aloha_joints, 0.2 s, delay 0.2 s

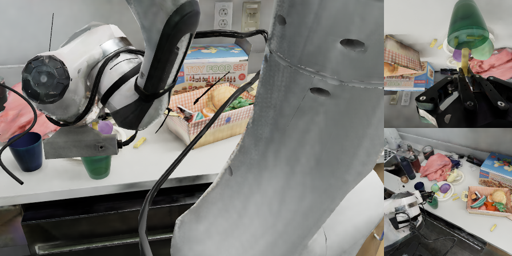R joints 24 -7 10 -145 -100 152 125, 484 274 343, 79 -3 -61, 1 100 -2, 12. Camera -262 130 727, 86 -10 -49, -12 -99 0
[0.419, -0.115, 0.180, -2.535, -1.753, 2.648, 2.185, 0.13]

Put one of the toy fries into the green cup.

[0.428, -0.135, 0.189, -2.557, -1.800, 2.651, 2.249, 0.00]
